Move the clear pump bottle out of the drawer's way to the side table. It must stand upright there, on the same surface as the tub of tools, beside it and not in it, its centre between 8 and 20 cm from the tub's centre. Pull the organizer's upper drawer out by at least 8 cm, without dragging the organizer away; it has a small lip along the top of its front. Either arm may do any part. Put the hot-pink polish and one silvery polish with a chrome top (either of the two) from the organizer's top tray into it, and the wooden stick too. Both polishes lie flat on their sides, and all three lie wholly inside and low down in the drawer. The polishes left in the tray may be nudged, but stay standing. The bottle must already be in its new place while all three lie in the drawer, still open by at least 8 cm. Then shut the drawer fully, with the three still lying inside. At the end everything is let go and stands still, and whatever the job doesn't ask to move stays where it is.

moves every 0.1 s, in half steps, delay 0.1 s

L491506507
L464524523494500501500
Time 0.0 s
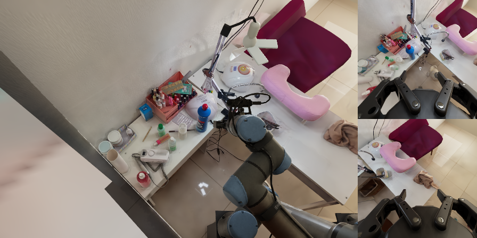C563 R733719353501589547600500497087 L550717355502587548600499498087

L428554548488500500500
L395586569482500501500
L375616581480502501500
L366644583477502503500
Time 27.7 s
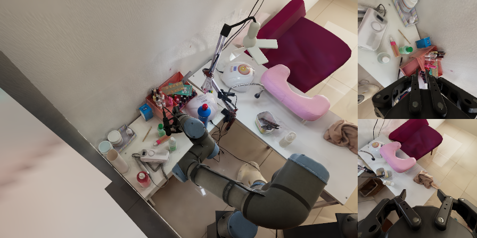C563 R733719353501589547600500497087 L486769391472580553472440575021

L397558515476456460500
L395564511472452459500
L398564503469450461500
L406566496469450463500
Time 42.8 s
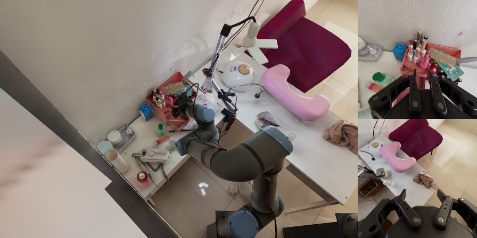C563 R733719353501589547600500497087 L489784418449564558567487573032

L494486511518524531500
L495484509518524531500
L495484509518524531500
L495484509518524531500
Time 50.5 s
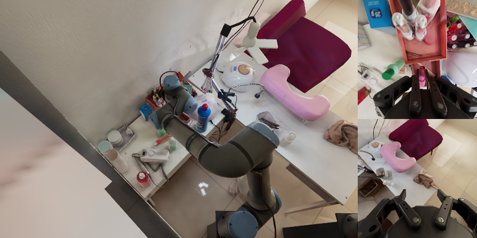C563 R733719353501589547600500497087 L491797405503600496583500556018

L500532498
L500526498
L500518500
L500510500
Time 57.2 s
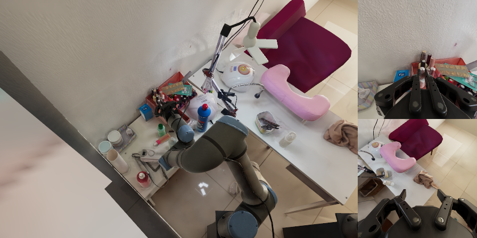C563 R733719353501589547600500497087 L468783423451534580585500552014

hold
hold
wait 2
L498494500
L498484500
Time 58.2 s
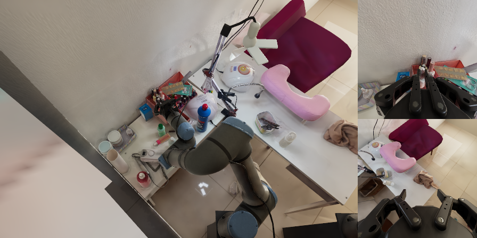C563 R733719353501589547600500497087 L468777422451538578585499553014

L510472485478496483490
L508482489484496487490
L505490495493498495490
L500492500
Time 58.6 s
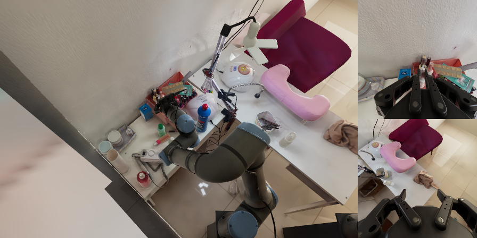C563 R733719353501589547600500497087 L469774420453551572583498556014

L500496500
hold
hold
L504500499497498495490
L511502496493498493490
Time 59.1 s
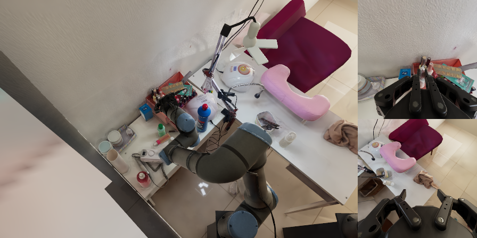C563 R733719353501589547600500497087 L469774420453551572583498556014

L520504491484494486490
L526504490479490481490
L521502493482492483490
L521502493484492484490
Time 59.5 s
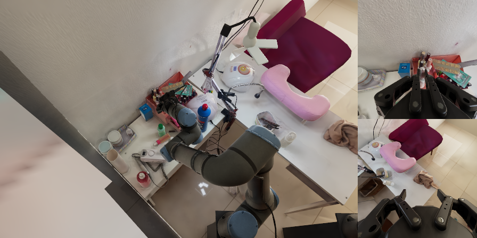C563 R733719353501589547600500497087 L473775418456564563580496560014

L522504489483492481490
L522502489482492483490
L522502489482492483490
L526506490481490481490
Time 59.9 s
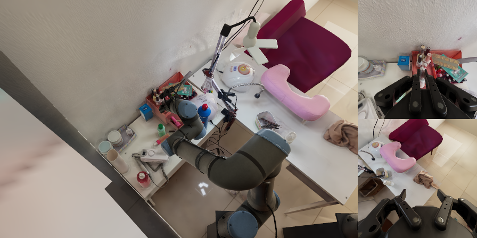C563 R733719353501589547600500497087 L477777416461575554577494564014

L524502491482490483490
L522504491482492483490
L524506489481492481490
L522506491482492483490
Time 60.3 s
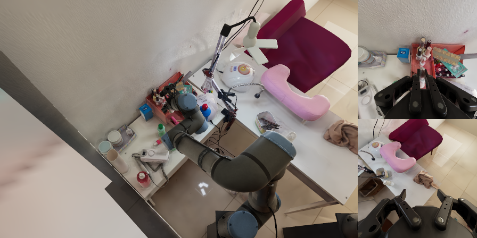C563 R733719353501589547600500497087 L482778414468585542572493569014

L519510493484492486490
L517516494484492486490
L521522493483492481490
L521526493483492481490
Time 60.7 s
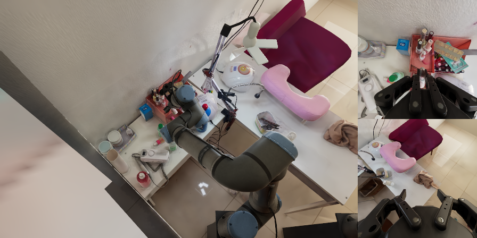C563 R733719353501589547600500497087 L485781413475592531568494573014

L519526493482492483490
L519528495480492483490
L513520496488494488490
L513520496488494488490
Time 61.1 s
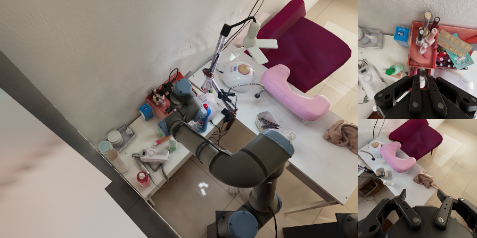C563 R733719353501589547600500497087 L488785412484597519564495577014

L517522496486494486490
L519526495480492483490
L515518496488494488490
L513518496488494488490
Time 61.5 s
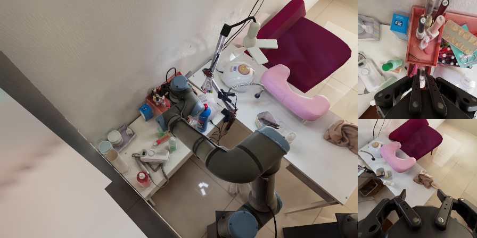C563 R733719353501589547600500497087 L491789411492599510560497580014

L515522494488494486490
L519528495482492483490
L515520496490496488490
L510520499491496493490
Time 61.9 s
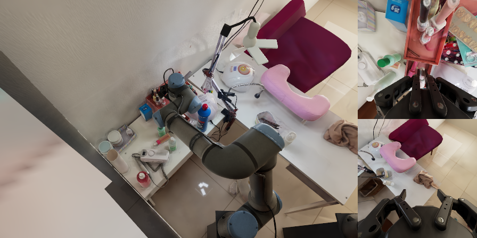C563 R733719353501589547600500497087 L494792410499600502557499582014

L508524497493498493490
L508530497491496493490
L506530499495498495490
L502532500
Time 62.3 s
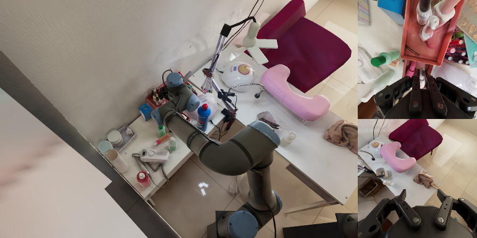C563 R733719353501589547600500497087 L495797409504600497555500583014

L500528500
L500524498
L500520500
L500514500
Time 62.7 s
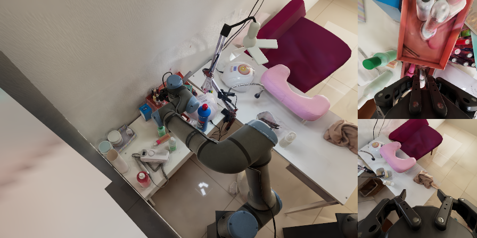C563 R733719353501589547600500497087 L495801409504600497555500583014

L500508500
L500502498500500500514
L500502500500500500509
L500500500500500500509
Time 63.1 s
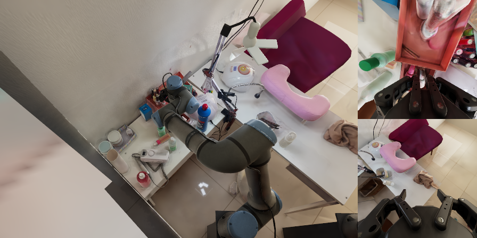C563 R733719353501589547600500497087 L495802409504600497555500583018

hold
hold
hold
hold
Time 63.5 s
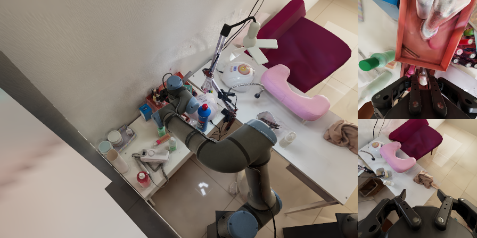C563 R733719353501589547600500497087 L495802409504600497555500583023

hold
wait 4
L500490500
L500480500
L503462492505504505500
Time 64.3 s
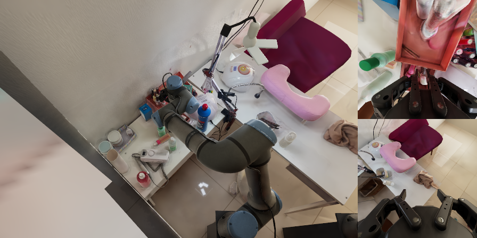C563 R733719353501589547600500497087 L495801409504600497555500583023

L506452485511506510500
L510454471519512519500
L511462465524514526500
L514468460528516530500
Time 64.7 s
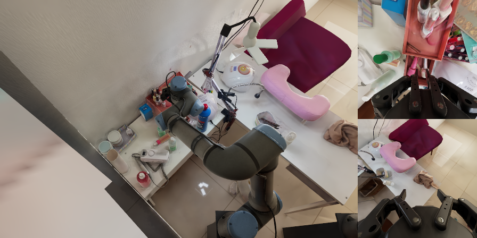C563 R733719353501589547600500497087 L497793405495600507561498580023

L514468460528516530500
L516468458526518530500
L516468458526518530500
L514466458528516530500
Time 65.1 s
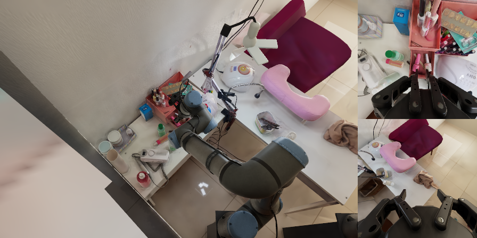C563 R733719353501589547600500497087 L500788398478594526569497572023

L514468458528516530500
L516468460528516528500
L516468460526516528500
L513476470521512521500
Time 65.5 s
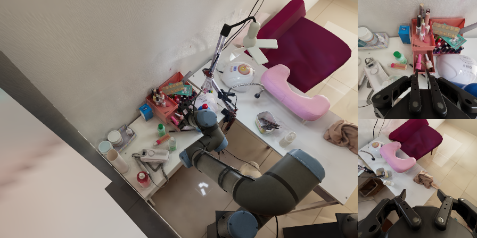C563 R733719353501589547600500497087 L502783392466584542576498565023

L507482477514510516500
L503492490507504507500
L501496494
hold
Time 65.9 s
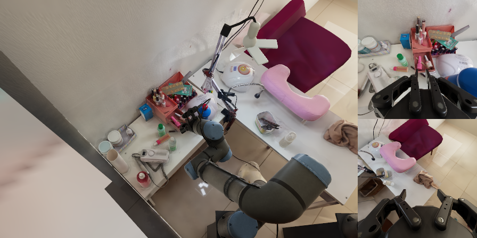C563 R733719353501589547600500497087 L503779388461577551579500561023

hold
hold
L500516500
L498554502
L500598500
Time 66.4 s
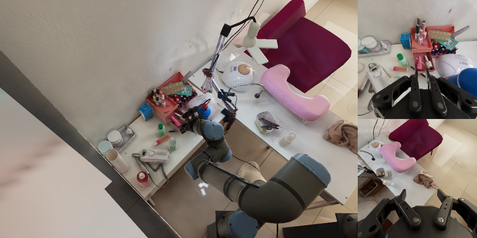C563 R733719353501589547600500497087 L503782388461576551579500561023

L505624495
L510618489
L510584489
L507540493
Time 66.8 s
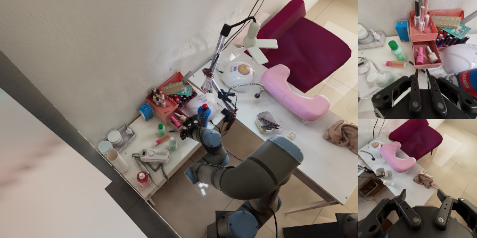C563 R733719353501589547600500497087 L504801387461577551579500561023

L502510498
hold
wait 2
L476500527
L419500583
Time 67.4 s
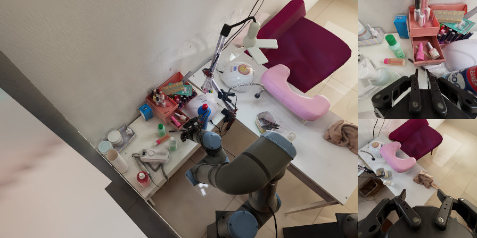C563 R733719353501589547600500497087 L504804387461577551579500561023

L370500630
L375502619
L434502561
L482502513
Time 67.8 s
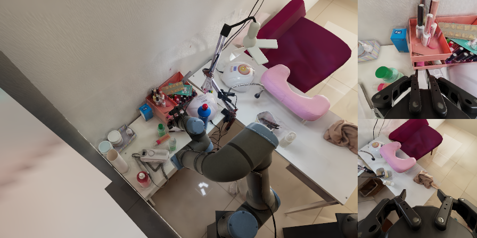C563 R733719353501589547600500497087 L485804406461577551579500561023

L500502498
hold
hold
hold
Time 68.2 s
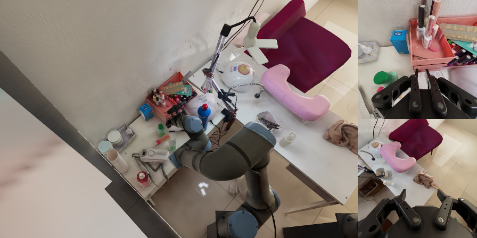C563 R733719353501589547600500497087 L484804407461577551579500561023

L498500502
L496500501
L498500502
L498502502
L497502504
L497502504
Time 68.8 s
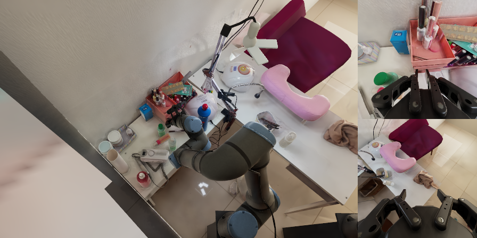C563 R733719353501589547600500497087 L484804407461577551579500561023

L498500502
L498500502
hold
L497500504
hold
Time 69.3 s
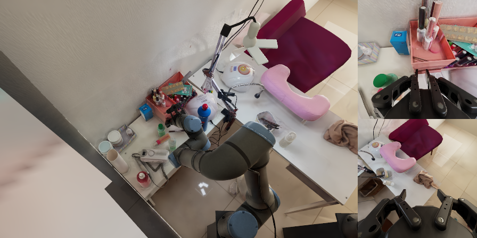C563 R733719353501589547600500497087 L483804408461577551579500561023

L497502504
hold
L497502504
L500500500
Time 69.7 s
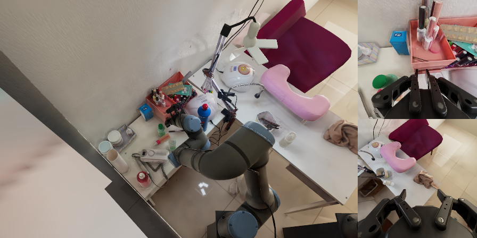C563 R733719353501589547600500497087 L483804408461577551579500561023

hold
L500498498
hold
L505494495
L509488493
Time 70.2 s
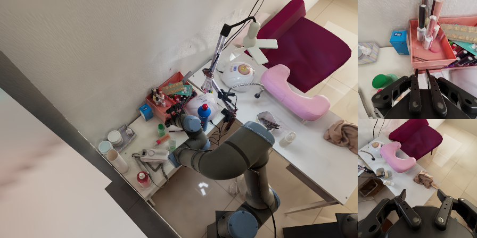C563 R733719353501589547600500497087 L483804408461577551579500561023

L514464484500500500511
L517446478500500500511
L518416474500500500520
L514404474500500500510
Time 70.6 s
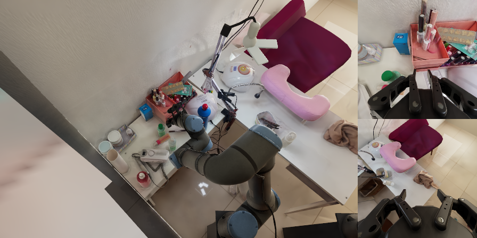C563 R733719353501589547600500497087 L486798405461577551579500561034

L512392473500500500515
L512396473500500500506
L511418479500500500505
L506440487
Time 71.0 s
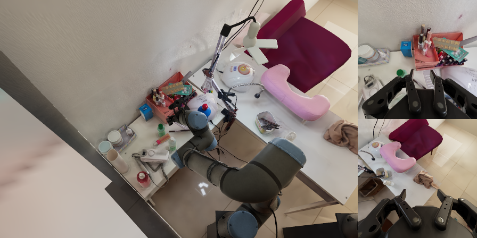C563 R733719353501589547600500497087 L488778400461577551579500561049

L503472494
L500486498
hold
hold
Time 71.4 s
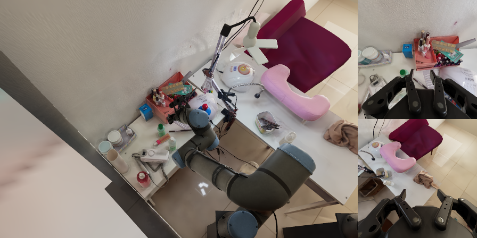C563 R733719353501589547600500497087 L489774399461577551579500561049

hold
hold
hold
hold
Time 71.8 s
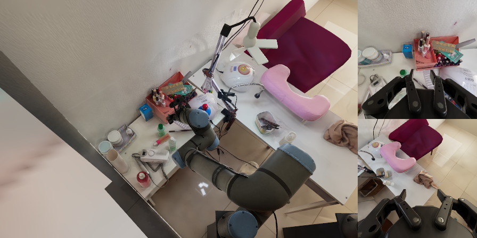C563 R733719353501589547600500497087 L489774399461577551579500561049

hold
hold
hold
hold
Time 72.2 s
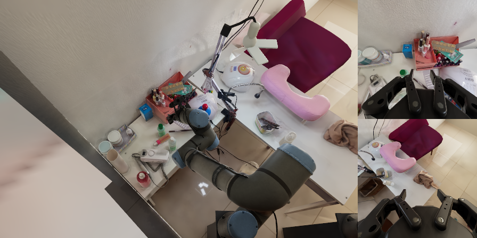C563 R733719353501589547600500497087 L489774399461577551579500561049

hold
hold
hold
hold
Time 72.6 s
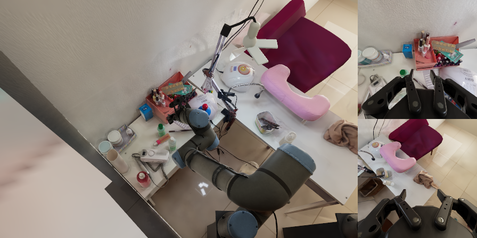C563 R733719353501589547600500497087 L489774399461577551579500561049

done
